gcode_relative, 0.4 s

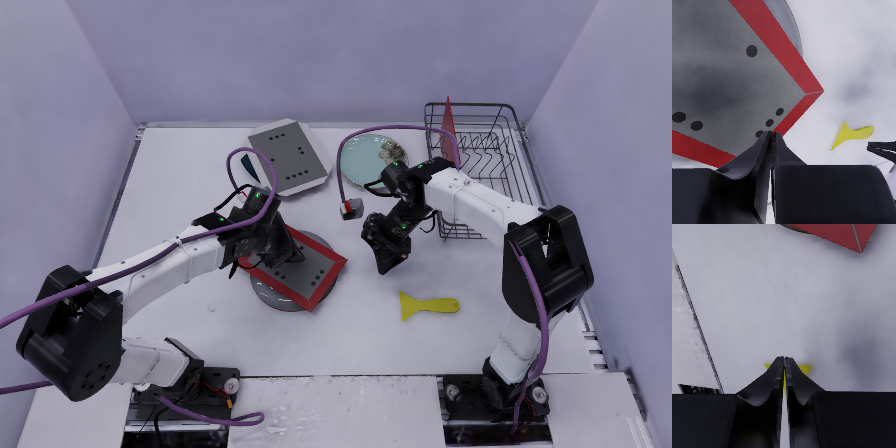R 232 -79 97, -28 49 -82, 90 -15 -40, 0. L 256 99 94, 42 -37 -83, 31 -80 51, 0. Camera -129 14 855, 52 1 -85, 3 -100 1

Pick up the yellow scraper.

T1 G91 G1 X-7.4 Y-14.6 Z-2.4 A-2.0 B-3.5 C1.9 S0.0
T2 G91 G1 X2.3 Y-3.7 Z1.1 A-1.6 B-3.6 C2.6 S0.0
